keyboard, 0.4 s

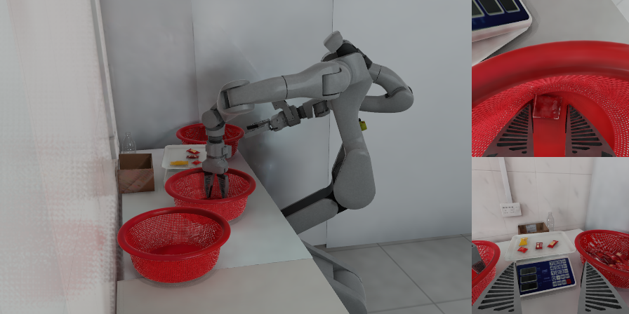R 53 646 2102, -92 38 10, 11 1 99, 119. L -79 840 1831, 0 100 0, 87 -1 -50, 65. Camera 868, 0 34 94, 100 0 0

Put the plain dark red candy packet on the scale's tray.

L> f4
